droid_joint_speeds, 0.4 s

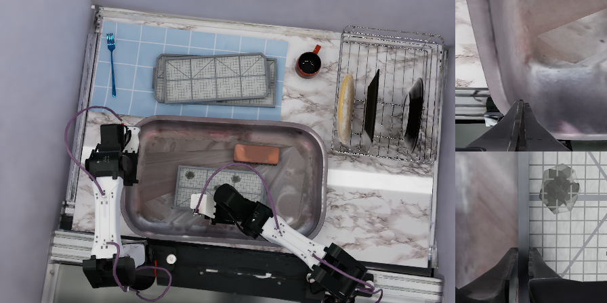R joints 62 104 66 -14 -20 -23, 163 99 59, -4 67 -74, 100 3 -3, 7. L joints 9 83 77 -79 2 8, 220 346 169, 8 0 -100, 6 -100 1, 0. Camera 148 55 1505, 14 2 -99, 13 -99 0

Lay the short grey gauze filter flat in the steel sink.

[0.00, 0.00, 0.00, 0.00, -0.01, -0.01, 1.00, 0.00, 0.00, 0.00, 0.00, 0.00, 0.00, 1.00]
